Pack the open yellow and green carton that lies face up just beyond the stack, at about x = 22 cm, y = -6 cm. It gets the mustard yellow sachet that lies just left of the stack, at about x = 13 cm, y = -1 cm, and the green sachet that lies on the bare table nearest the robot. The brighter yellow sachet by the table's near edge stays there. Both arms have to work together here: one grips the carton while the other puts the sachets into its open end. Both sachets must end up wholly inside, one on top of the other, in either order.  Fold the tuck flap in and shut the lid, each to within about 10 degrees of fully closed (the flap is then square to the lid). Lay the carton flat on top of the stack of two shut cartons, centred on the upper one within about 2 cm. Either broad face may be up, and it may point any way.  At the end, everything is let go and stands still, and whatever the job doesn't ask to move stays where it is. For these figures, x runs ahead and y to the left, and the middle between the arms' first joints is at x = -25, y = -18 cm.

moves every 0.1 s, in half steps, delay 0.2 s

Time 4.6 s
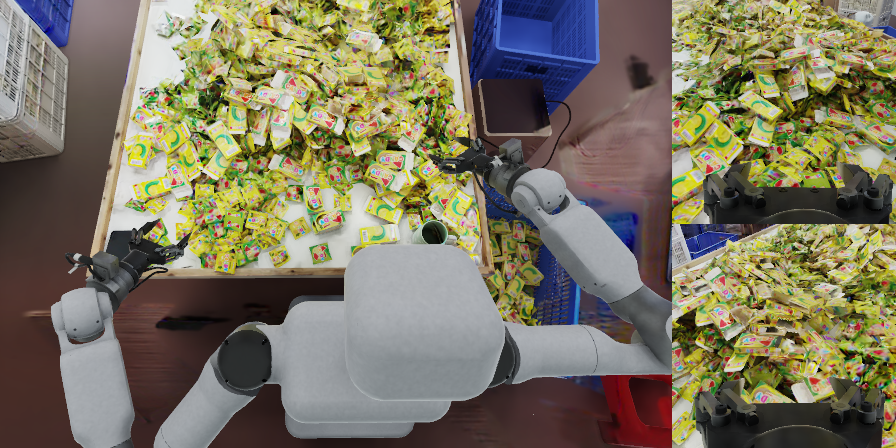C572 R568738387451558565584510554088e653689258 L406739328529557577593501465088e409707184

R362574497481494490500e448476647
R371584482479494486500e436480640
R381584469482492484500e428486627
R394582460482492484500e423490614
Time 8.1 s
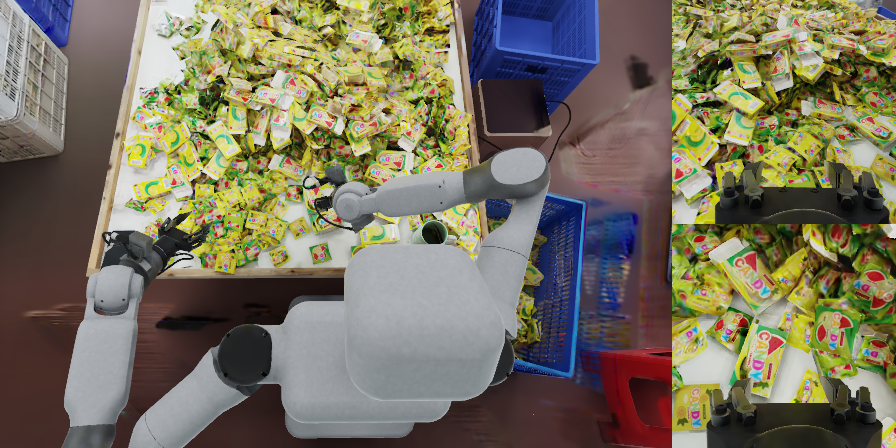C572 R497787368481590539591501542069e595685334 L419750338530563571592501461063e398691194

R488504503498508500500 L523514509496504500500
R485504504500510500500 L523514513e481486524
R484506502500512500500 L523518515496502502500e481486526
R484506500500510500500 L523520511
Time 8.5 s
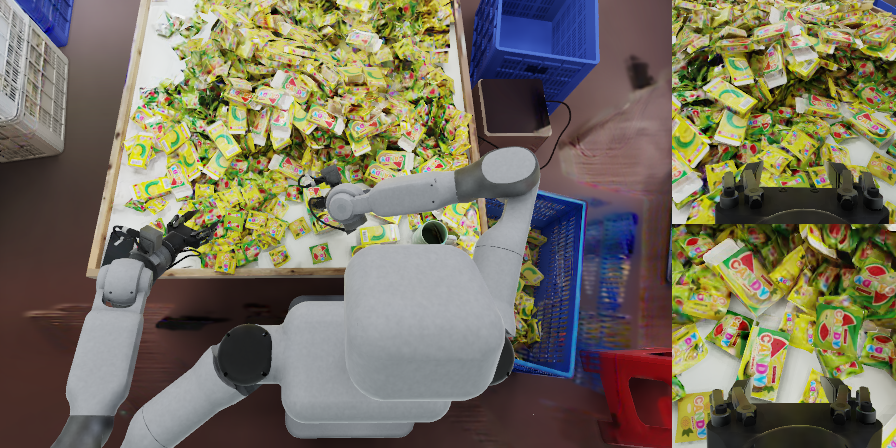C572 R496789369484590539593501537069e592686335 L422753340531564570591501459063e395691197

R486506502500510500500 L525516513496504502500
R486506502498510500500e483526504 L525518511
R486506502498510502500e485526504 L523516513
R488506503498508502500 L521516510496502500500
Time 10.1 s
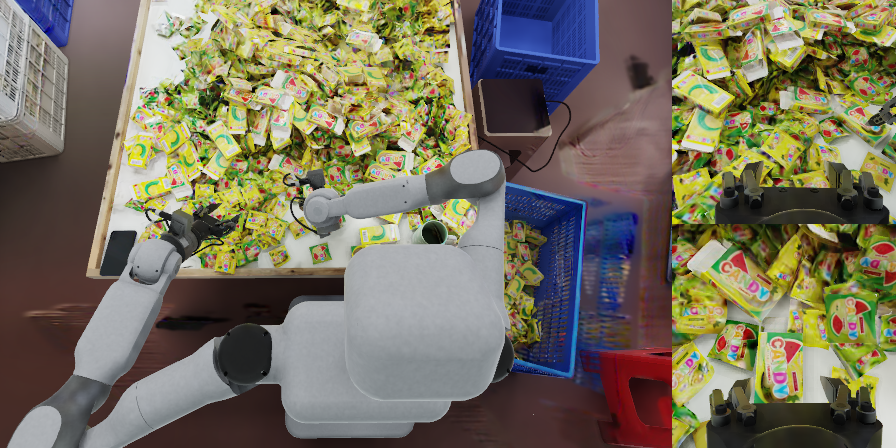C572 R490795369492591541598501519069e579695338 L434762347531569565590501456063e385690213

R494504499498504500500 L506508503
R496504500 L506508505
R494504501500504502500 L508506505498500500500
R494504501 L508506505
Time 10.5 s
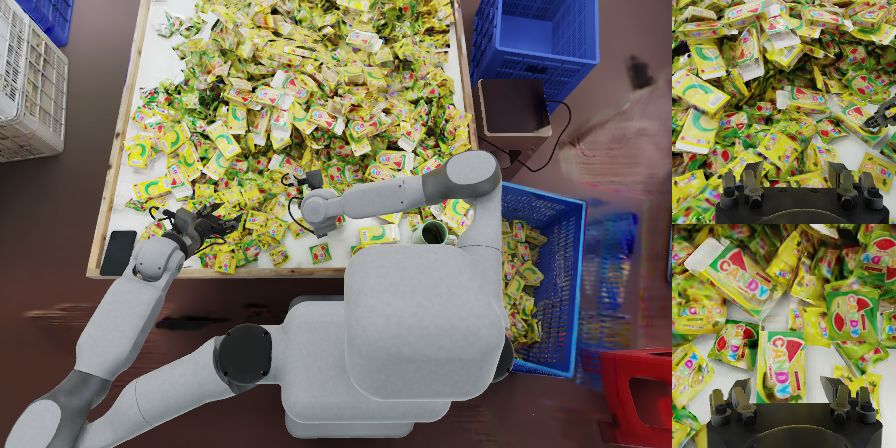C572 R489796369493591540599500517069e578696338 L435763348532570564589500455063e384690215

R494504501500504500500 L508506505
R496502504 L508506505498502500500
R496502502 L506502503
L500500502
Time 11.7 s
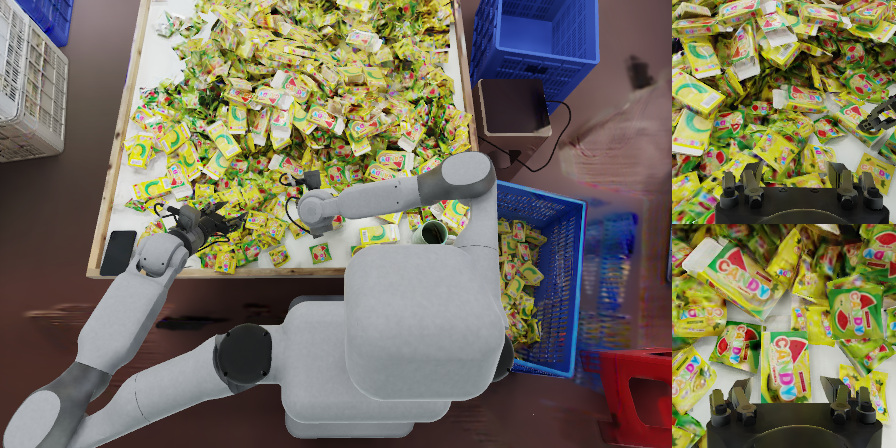C572 R488798369494591540599501514069e576698338 L437765349532571563589500455063e383690218

R502512500
R500512500
R500512500
R500512500
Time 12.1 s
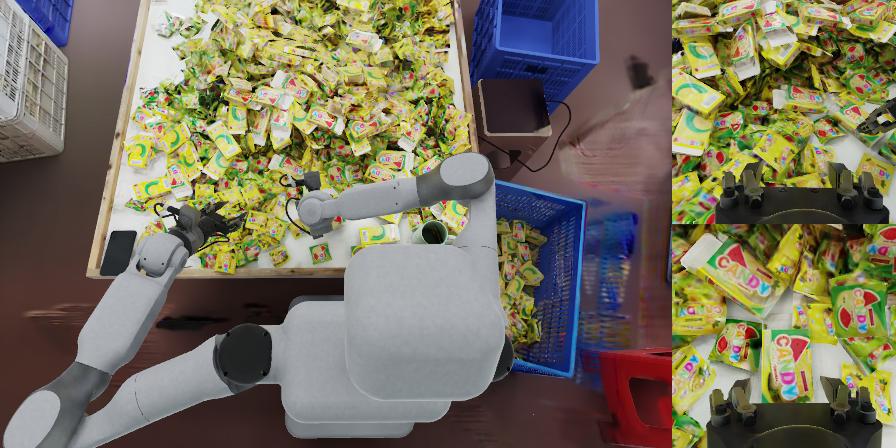C572 R488800369494591540599501514069e575699338 L437765349532571563589500455063e383690218

R502512500
R502512500
R502512500e496494502
R502510500e494494501
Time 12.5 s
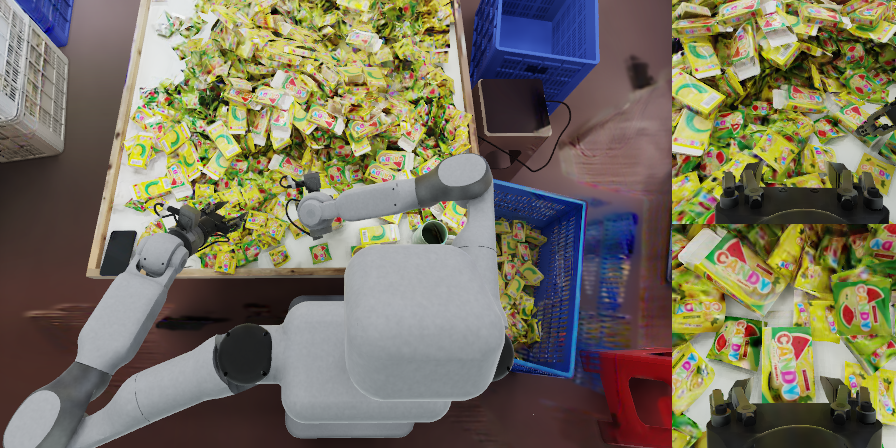C572 R487802369494591540599501514069e575700338 L437765349532571563589500455063e383690218

R504508502
R502504504
hold
hold
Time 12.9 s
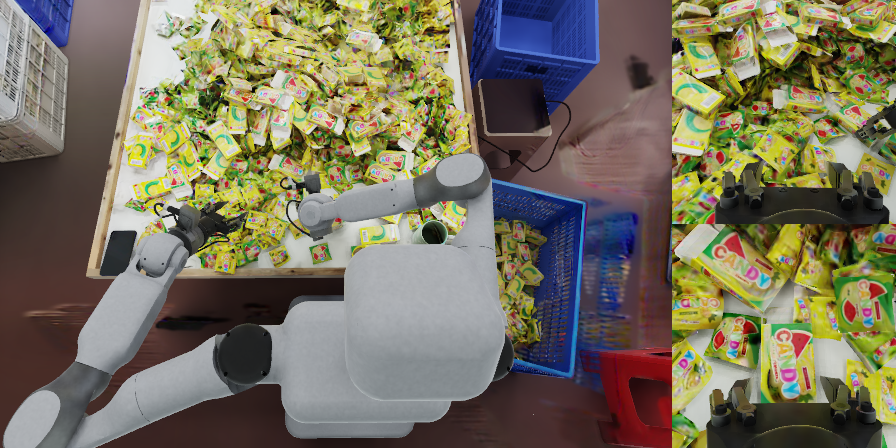C572 R488804369494591540599501514069e574700338 L437765349532571563589500455063e383690218

hold
hold
R502502500500500500460
R500500500500500500460
R500500500500500500460
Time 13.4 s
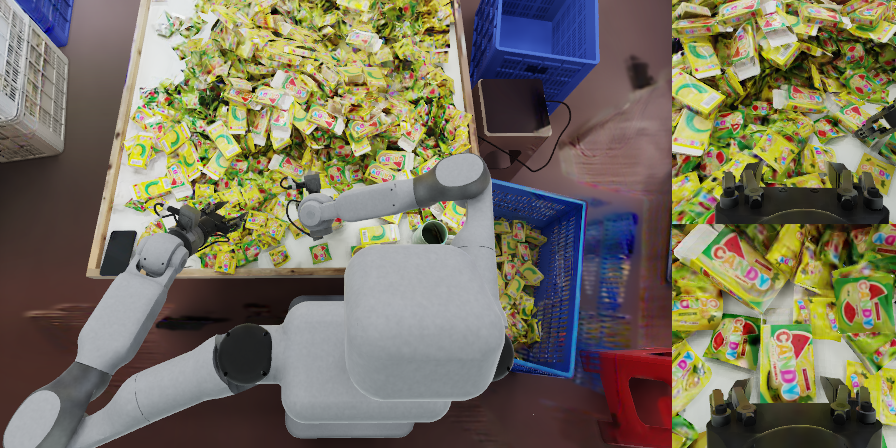C572 R488804369494591540599501514064e574700338 L437765349532571563589500455063e383690218

R502500500500500500460
R502500500500500500460
R500500500500500500460
R500488500 L502502500500504502500
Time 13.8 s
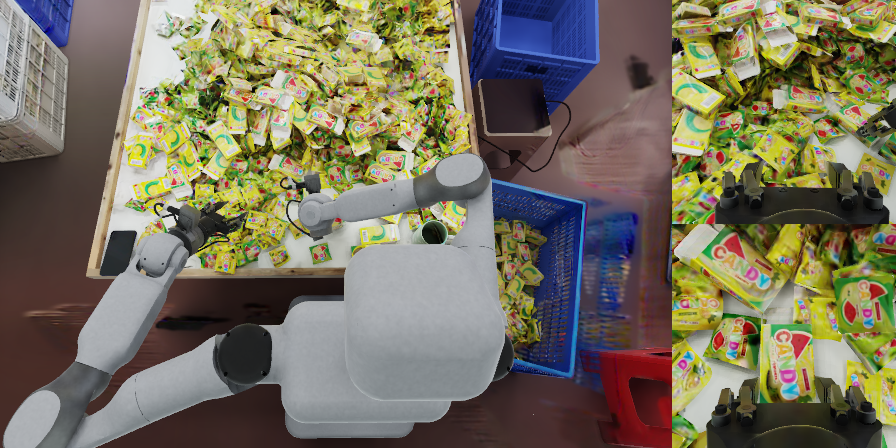C572 R488804369494591540599501514055e574700338 L437765349532571563589500455063e383690218

R500476500 L504504500500508502500
R500466502 L504506500500508502500
R498466502 L506506501500508502500
R500466502500498500490 L508506501500510502500
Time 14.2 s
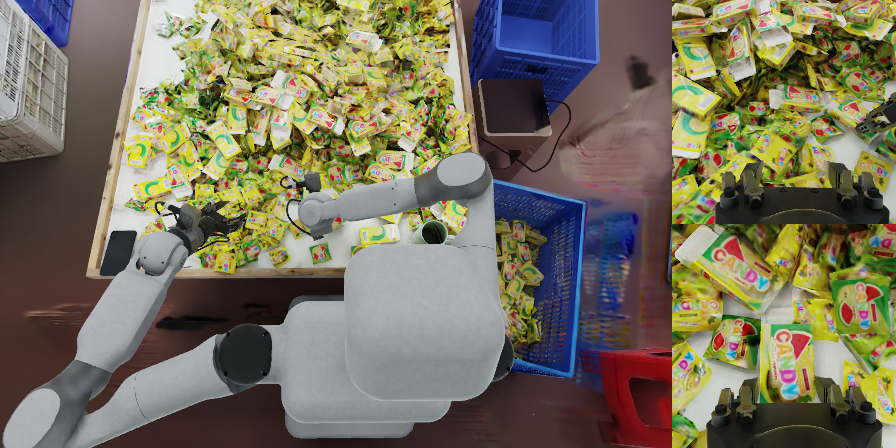C572 R488802369494591540599500514055e574698338 L438765349534571562588500452063e383690219

R500466502 L506506501502510502500
R500464504 L504506500502510502500
R498468502 L504506498500510502500
R504468502502488502490 L508508501500514504500
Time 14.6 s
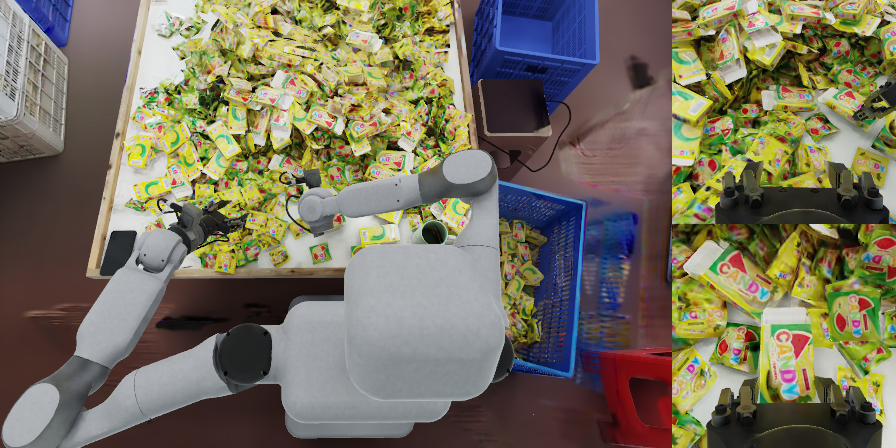C572 R488796369494591540599500514055e576695338 L439766349537571560584502446063e382689221

R510470501502480502490 L512510503499520506500
R514470500502478502490e549488491 L514512502499522506500
R508480497502484500490e537500494 L508508503500516504500
R513490495500476502490 L512512501500522504500
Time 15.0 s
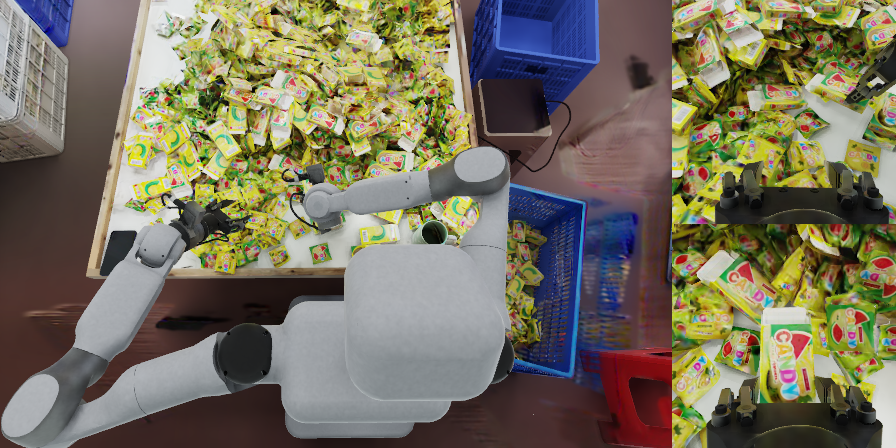C572 R489790370489591540597501524055e581691338 L441768349542573555577503437063e381689225

R517498492500464504490 L520516502499532506500
R530498497502464502490 L520520504499536508500
R527500493502462502490 L520520504501536508500
R525498495502460502490 L520520504501536508500
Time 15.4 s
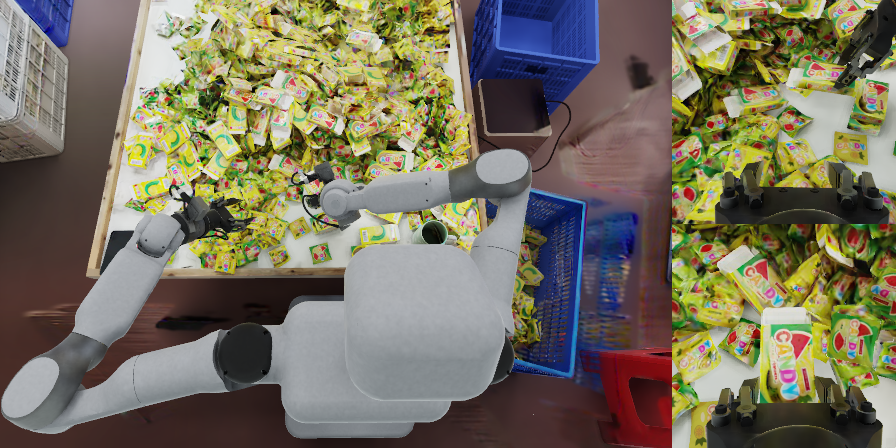C572 R491788370480591537590503543055e592690335 L445770348549574546564506423063e379689232

R529500495502462500490 L520520502499536508500
R527500495502464502490e534454482 L520518504499536508500
R527500495500462502490e526444483 L520520504499536508500
R532498502502462500490 L520520504499536508500
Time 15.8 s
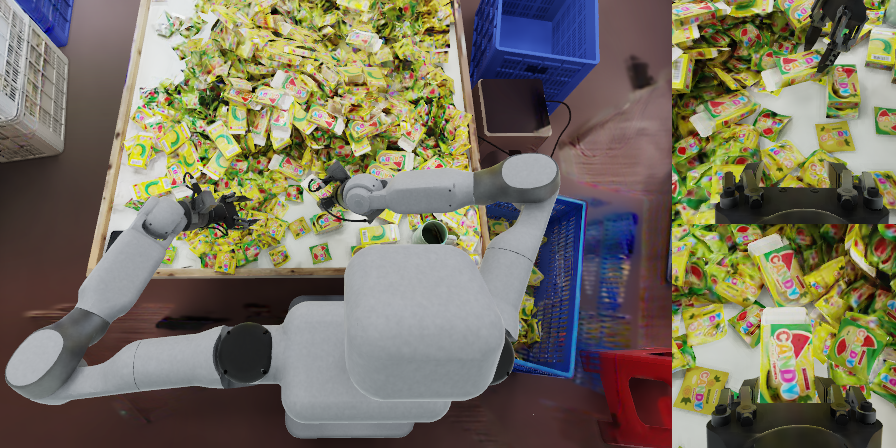C572 R495789368466589529572504569055e603685331 L450774347555577531538509408063e377690245

R532498504502464500490 L520520504499536508500
R530500499502464500490e510450485 L520520504499536508500
R528498501502464502490e497438490 L520518504501536508500
R530498505504462500490 L520518504501536508500
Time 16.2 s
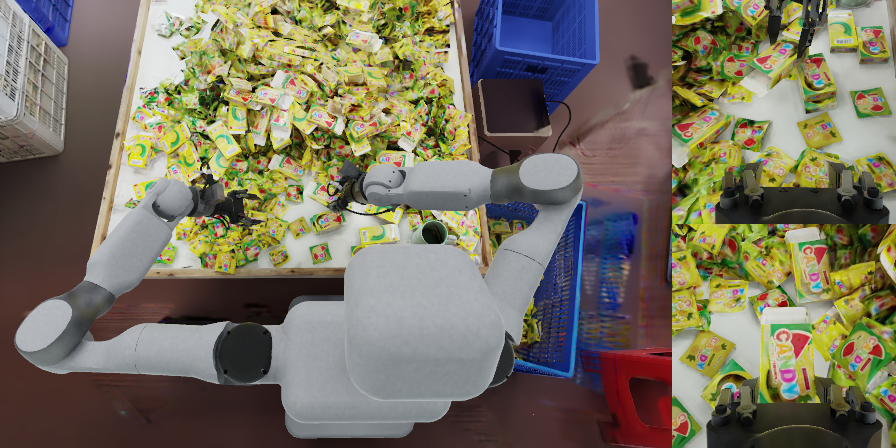C572 R498789366459589520552504585055e608678327 L453778347557580517516510402063e377691257

R532500505504464500490 L520518504499536508500e512490572
R530500503502464502490 L520520504499538508500e516488574
R530500503502464502490e492472497 L516522502499538510500
R529498507502464502490e488476499 L518522502499536508500
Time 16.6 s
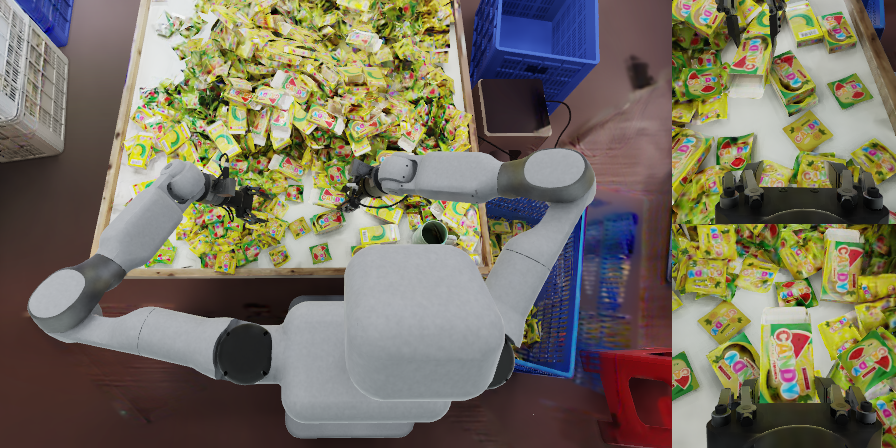C572 R502789365453588509526504597055e608670326 L457781347556583502489510401063e379690270

R528498505504462500490 L520520502499536508500
R527500507504464502490 L518522502499536510500
R526500503502462502490 L518524500499536508500
R528500505502464502490 L518522500499536508500
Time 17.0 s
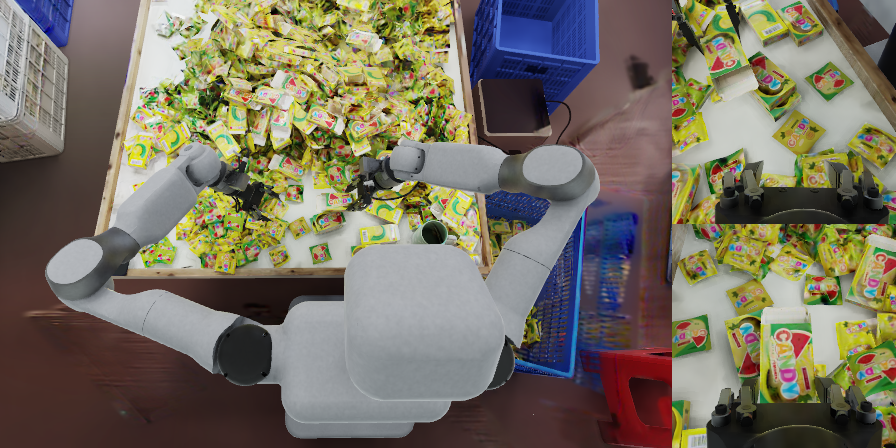C572 R507789363451587496498503600055e606667326 L460784347550586488463509407063e384690284

R526502503502466502490 L516522500499536510500
R518502504502480500490 L510516499499522506500
R505500507502494500490 L508516499500520504500
R500500502 L506518499499524506500e530486541
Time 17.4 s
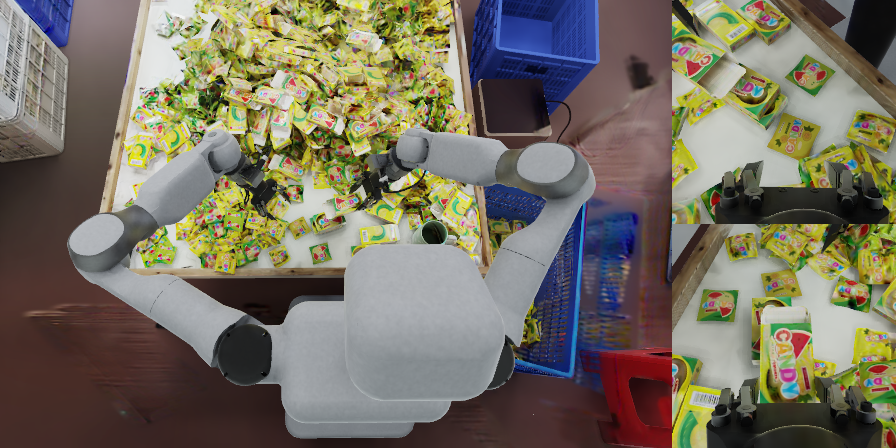C572 R511789362452586485473502596055e605667327 L464788348541588477442507419063e390690297

L512514499499524506500e533482546
L506512501499522506500
L504512500499520506500
L508514501499520506500
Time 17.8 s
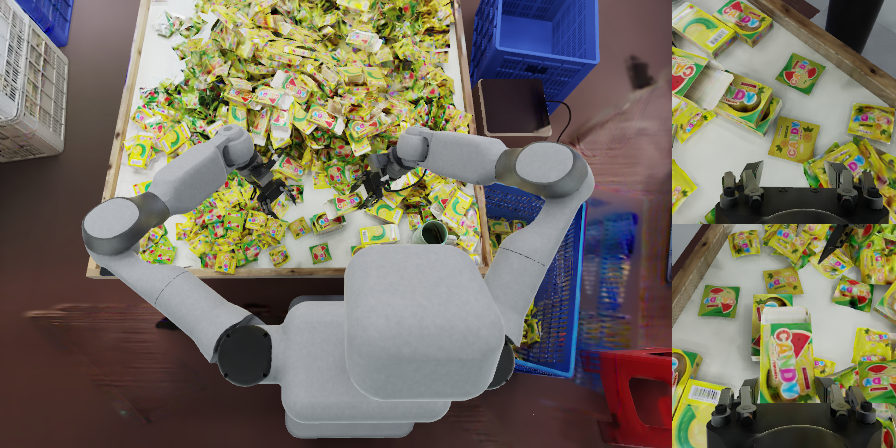C572 R511789362452586485471501596055e604667327 L466790348535589472430505429063e395688304

L506514499499518506500
L502514496500512504500e523486525
L498514496500508502500e518482518
L496512498500506504500
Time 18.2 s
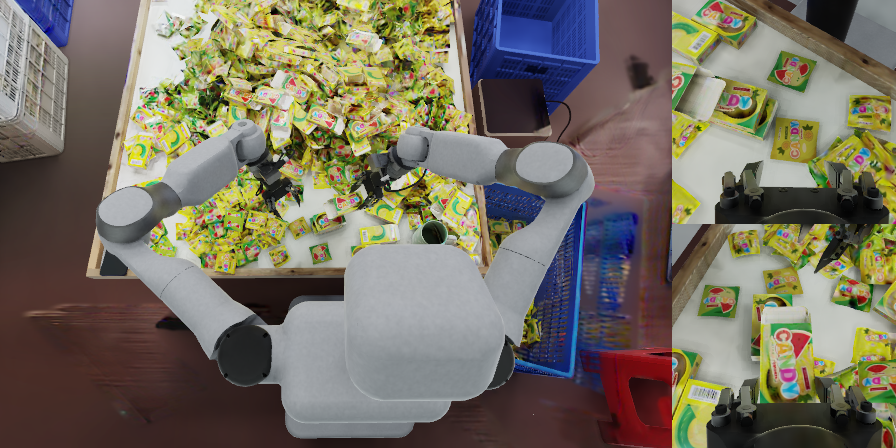C572 R511789362452586485471501596055e604667327 L467792348529590468421503438063e399688310

L498512500500506504500
L500512500500508502500
L498514498498508502500
L498514498498506502500
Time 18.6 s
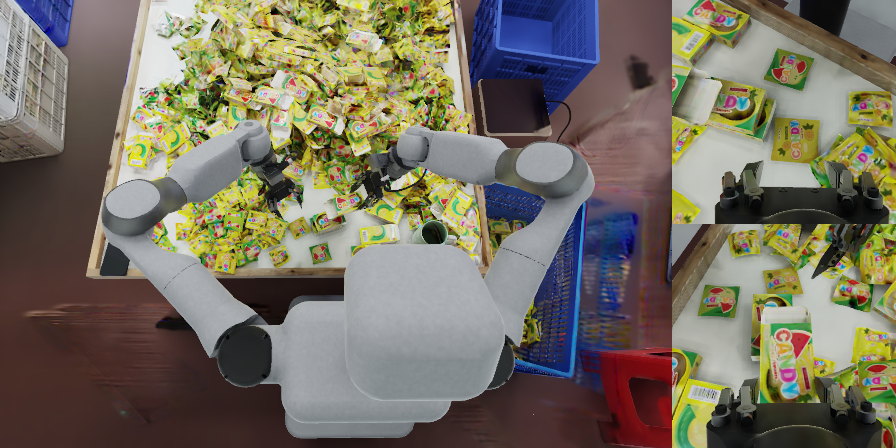C572 R511789362452586485471501596055e604667327 L468794349526591467419502442063e402686312

L498514498500506502500e515492514
L496514498500506504500e515490512
L496512498500506504500
L498510498500506502500
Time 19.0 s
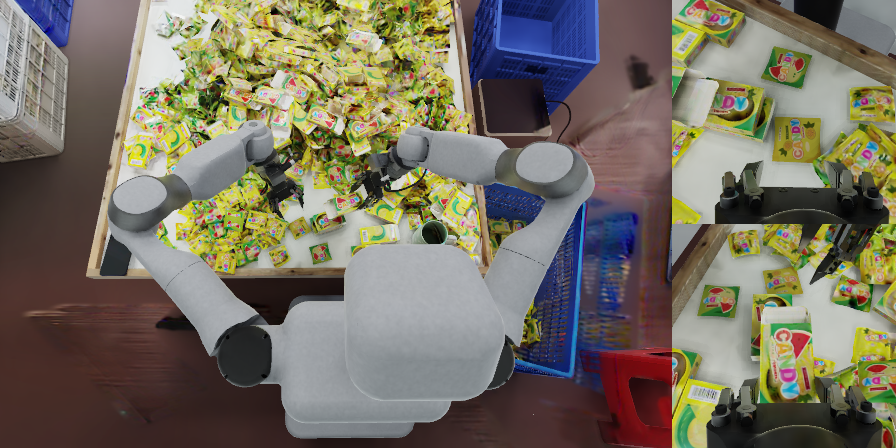C572 R511789362452586485471501596055e604667327 L468796349524591465416501445063e404686314

L498510498
L498508498
L496506498
L494504495
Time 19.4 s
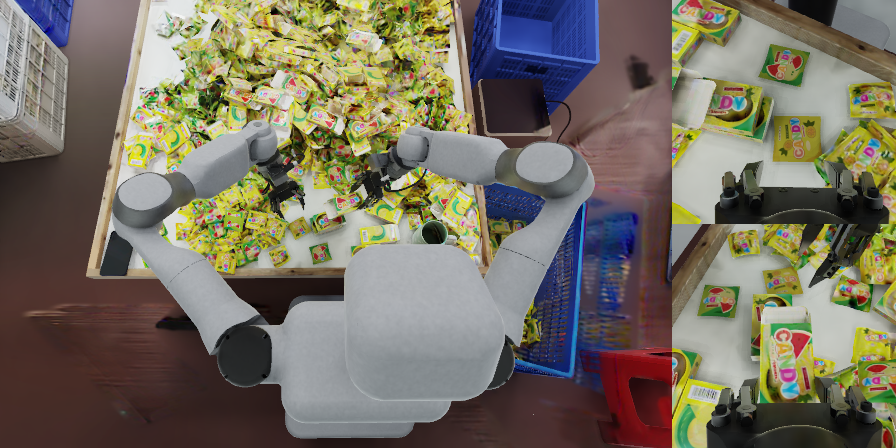C572 R511789362452586485471501596055e604667327 L469797349523591465415501447063e406685316

L494504495
L496504498
L498502498
hold
hold
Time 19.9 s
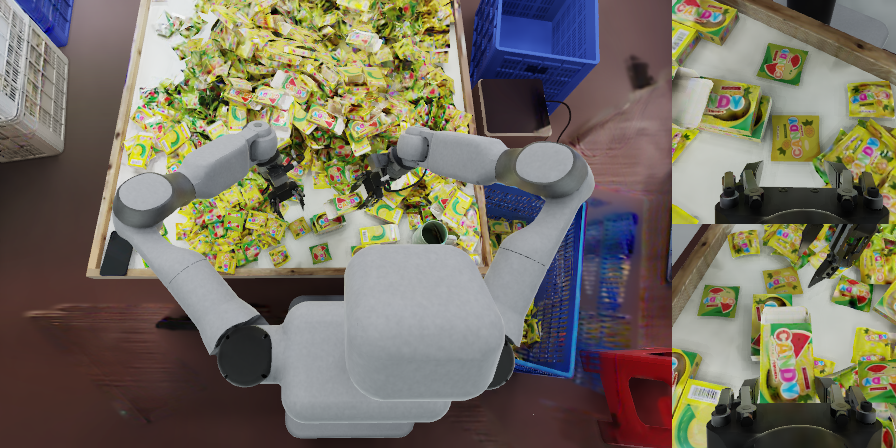C572 R511789362452586485471501596055e604667327 L468797349522591464415500448063e406686316

hold
L500508496
L503516492500502500500
L503520488
L505516489
L505512490
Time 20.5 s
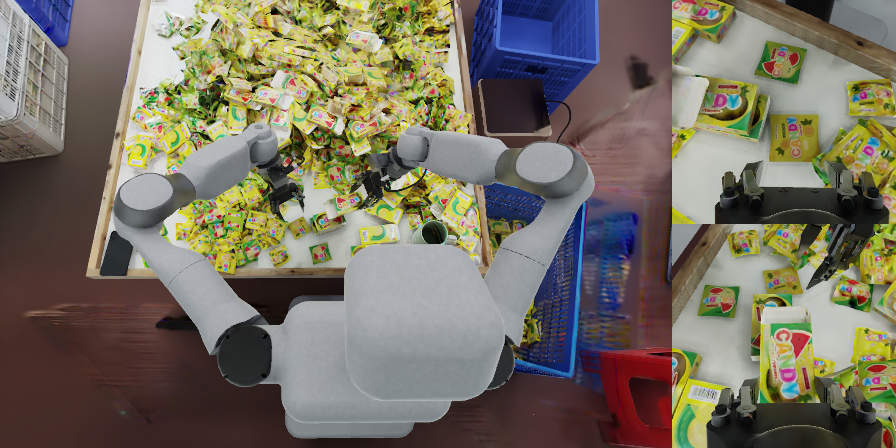C572 R511789362452586485471501596055e604667327 L468799348522591465415500448063e406686316

L505510492
L503510494
L503510494
L503510494
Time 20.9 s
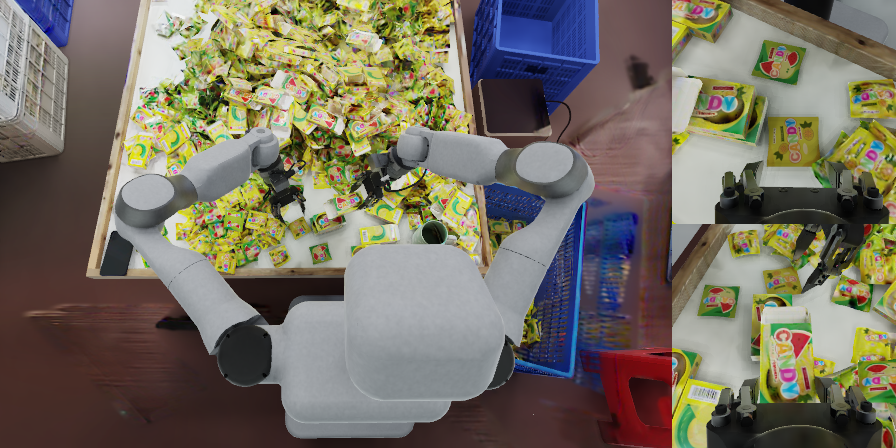C572 R511789362452586485471501596055e604667327 L468802346522591464414500448063e406688316

L503506494
L502502496
hold
hold
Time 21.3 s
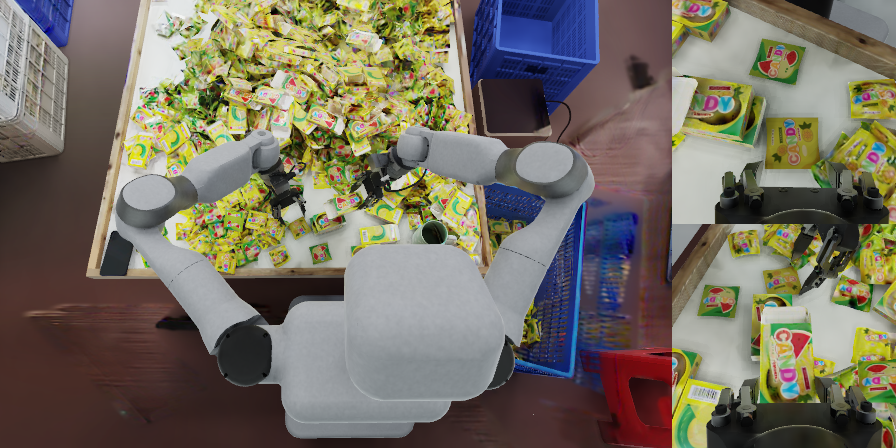C572 R511789362452586485471501596055e604667327 L469803346522591464414500448063e406688316

hold
L502500500500500500460
L502500500500500500460
L502500500500500500460
L500500500500500500460
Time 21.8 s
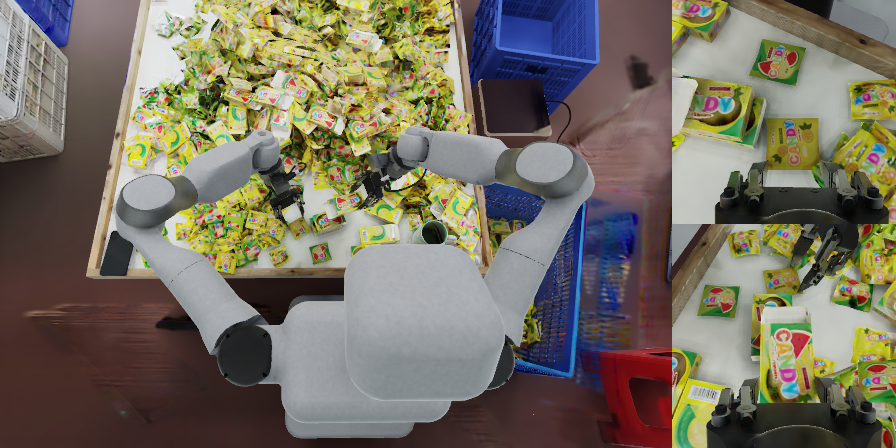C572 R511789362452586485471501596055e604667327 L469803346522591464414500448050e406688316

L500500500500500500460
L500500500500500500460
L502456500500498500490
L502410500500496500490
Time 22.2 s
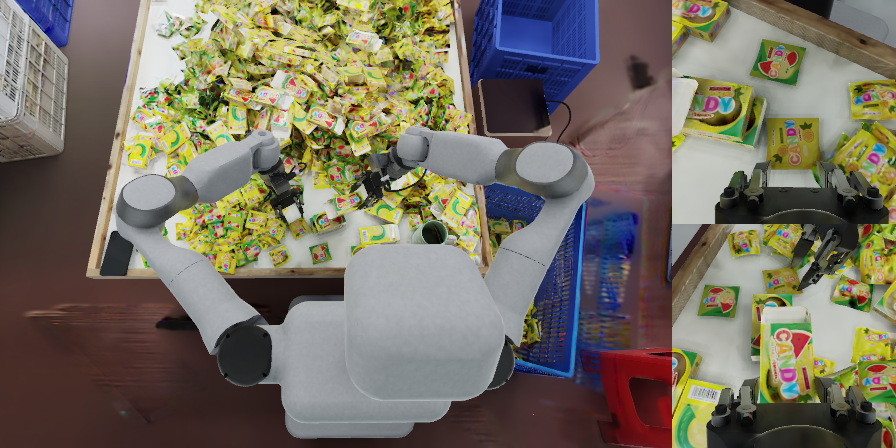C572 R511789362452586485471501596055e604667327 L469803346522591464414500448046e406687316

L509398509502482500490
L515410508504470502490
L514446502504466502490
L516470502504466502490e485468476
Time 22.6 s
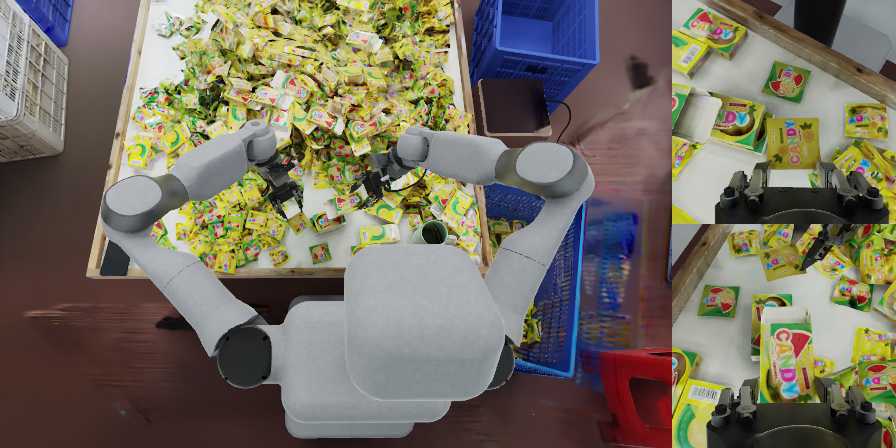C572 R511789362452586485471501596055e604667327 L470789345524591466420499440046e403681312

L514490500502464502490e488476481
L510494499502464504490
L510498497500464504490
L514496498500464502490
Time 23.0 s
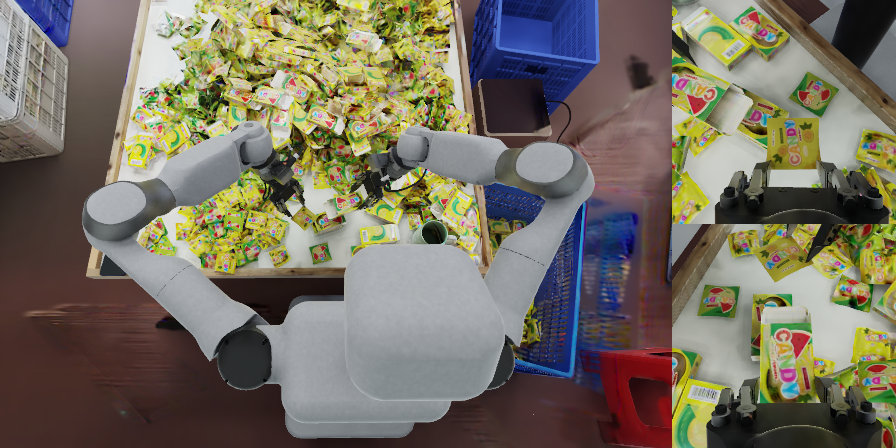C572 R511789362452586485471501596055e604667327 L475783346530592476441498419046e399676307

L514496500502464502490
L514496498502464502490
L516496498502464502490
L516496498502464502490
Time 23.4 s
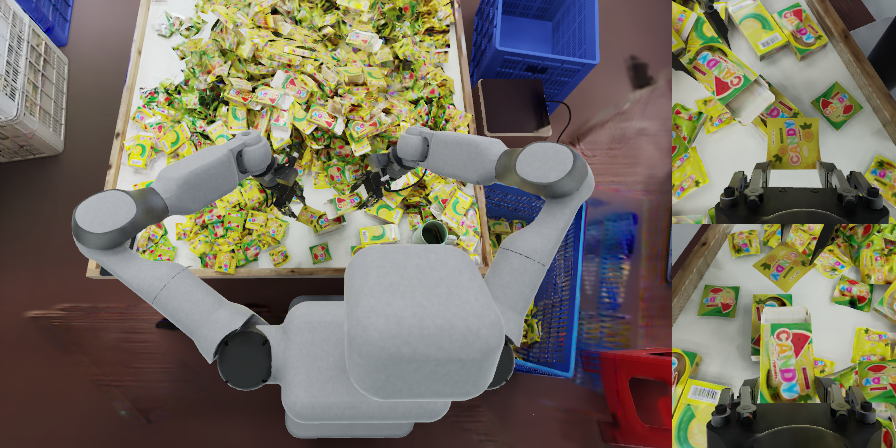C572 R511789362452586485471501596055e604667327 L478783346533593484462498408046e396676303

L516494500502464502490
L516496498502464502490
L516496498502464502490
L517496496500466502490
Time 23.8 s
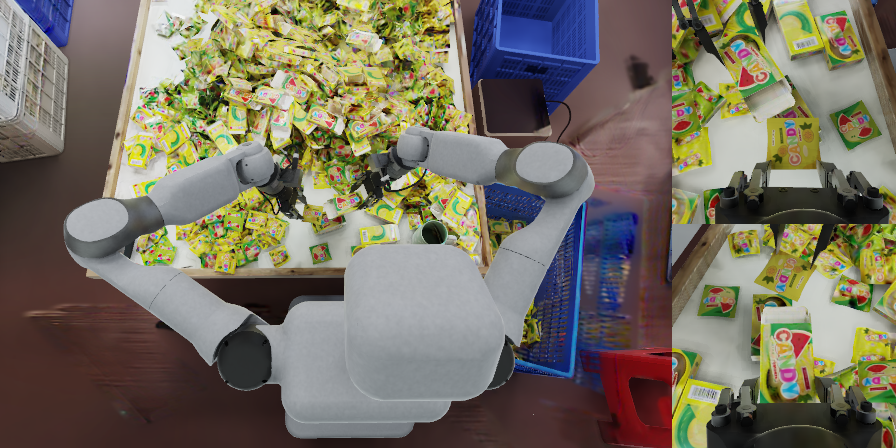C572 R511789362452586485471501596055e604667327 L482783347533594495489498401046e393677300

L518496498500476500490
L518498500502486500490e511478509
L516500502502490500490e515466512
L508500501500494502490
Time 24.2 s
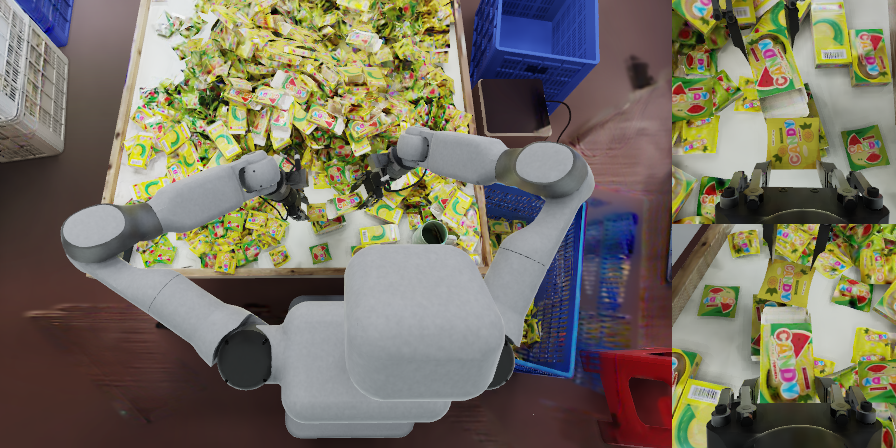C572 R511789362452586485471501596055e604667327 L486783348533595502510499401046e392678299

L508500501500492500490
L510500501500492500490
L512500499500492500490e519468512
L508500501e523456515
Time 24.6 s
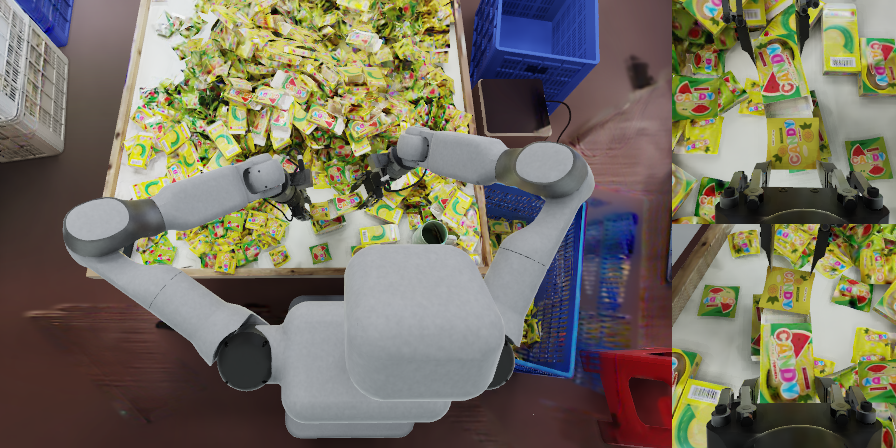C572 R511789362452586485471501596055e604667327 L488783348532595505516499401046e394674301

hold
hold
hold
hold
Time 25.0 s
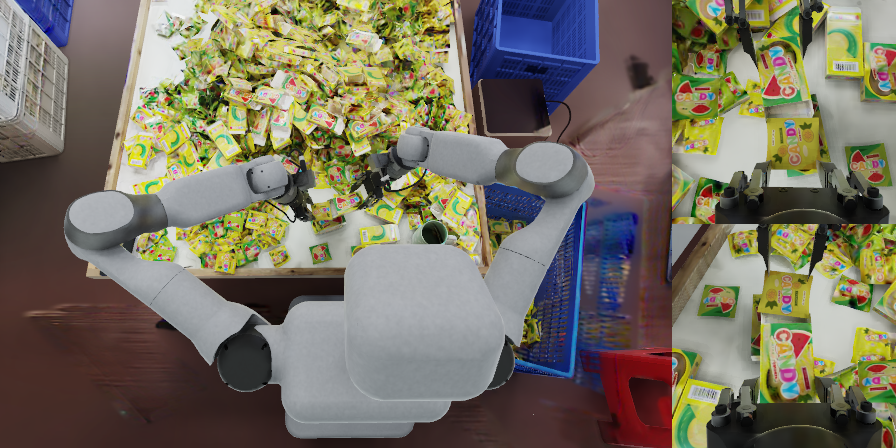C572 R511789362452586485471501596055e604667327 L489784348531595506519499402046e397670302

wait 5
L506500503
L514500504
L513502506e526470519
L509502507e532460520
L503502510
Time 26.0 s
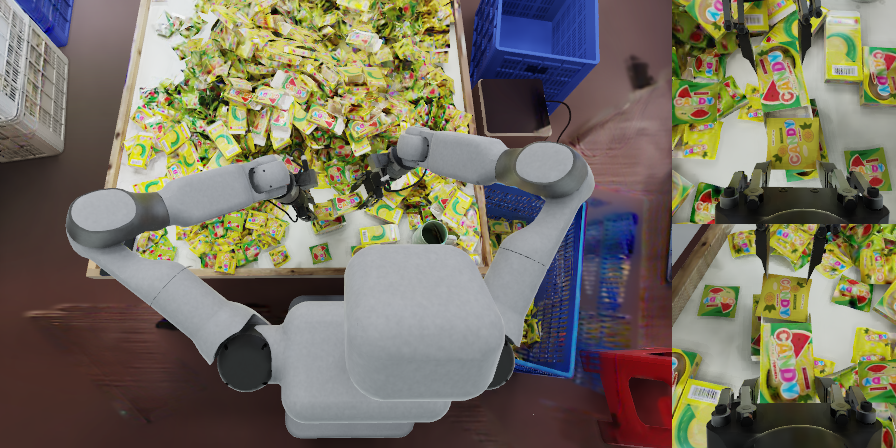C572 R511789362452586485471501596055e604667327 L492784348533594505519499402046e399668304

L505502511
L503500510e527472513
L501500512e533462514
L497500510504492504490
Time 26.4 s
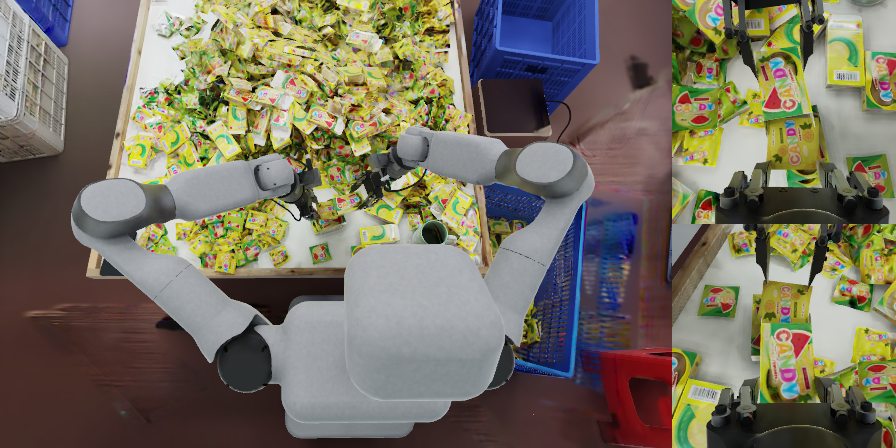C572 R511789362452586485471501596055e604667327 L494784349533594505519499402046e403663307

L500502504504482502490
L505502494500488500490
L506500497500492500490e527468507
L508500499502490500490e539456512
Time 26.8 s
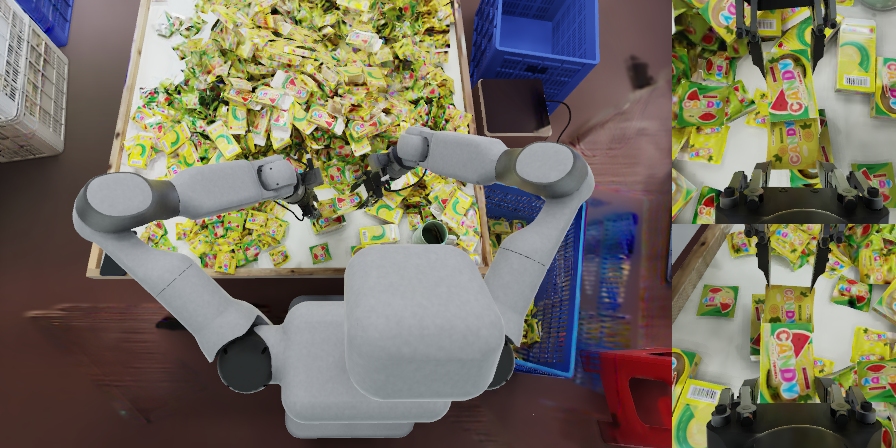C572 R511789363452586485471501596055e604667327 L494784351531595509526501403046e406659308

L504502498502492502490
L505502494500492502490
L504500496e519482506
L504500496e520482504
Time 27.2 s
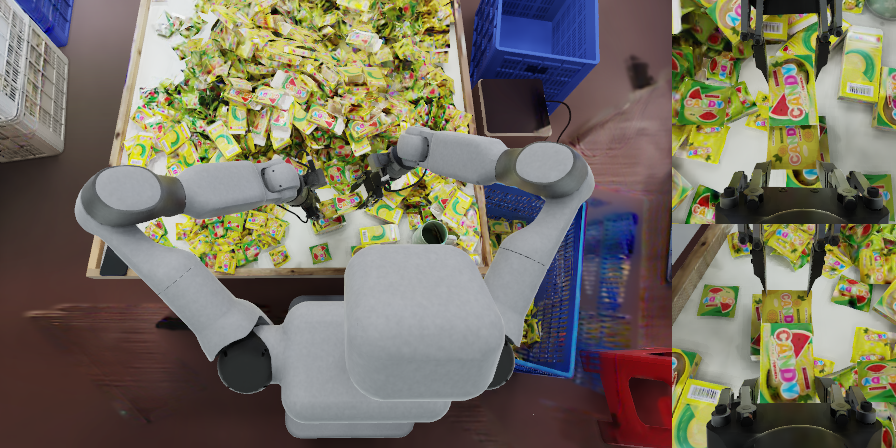C572 R511789362452586485471501596055e604667327 L496784351530595511532501405046e410655309

hold
hold
hold
hold
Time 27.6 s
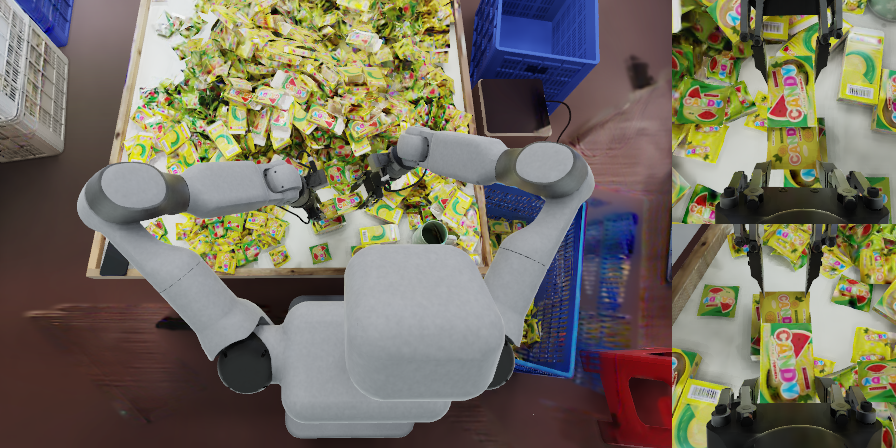C572 R511789362452586485471501596055e604667327 L497784350530595512533501406046e413652310

L502504502
L506506503
L515506506e536480516
L521504510e548474519
L515502510
L511502507
L511502507
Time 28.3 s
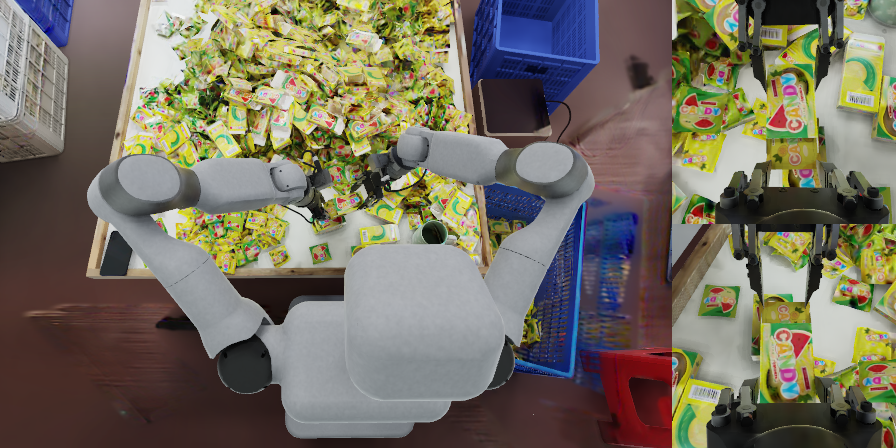C572 R511789362452586484471501596055e604667327 L500785351530595512533501406046e419650313

L511502507e531484509
L511500507e535480510
L507500507
L507500507
